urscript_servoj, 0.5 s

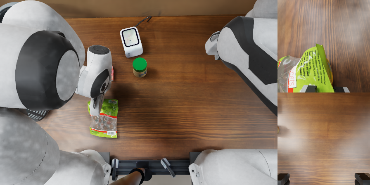R joints -1 -37 -1 -158 1 120 44, 335 -257 338, 0 2 -100, -2 -100 -2, 78. L joints -12 13 2 -160 8 149 -56, 269 212 64, -39 15 -91, 91 -8 -40, 20. Camera 26 26 902, 32 2 -95, 0 -100 -2
servoj([-0.0183, -0.6499, -0.0134, -2.7524, 0.0149, 2.1026, 0.7686]) # right
rq_move(0) # right
servoj([-0.2123, 0.2342, 0.0429, -2.7995, 0.1455, 2.6041, -0.9824]) # left
rq_move(191) # left

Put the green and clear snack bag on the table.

servoj([-0.2349, 0.2544, 0.0525, -2.7622, 0.1750, 2.5860, -1.0177]) # left
rq_move(232) # left
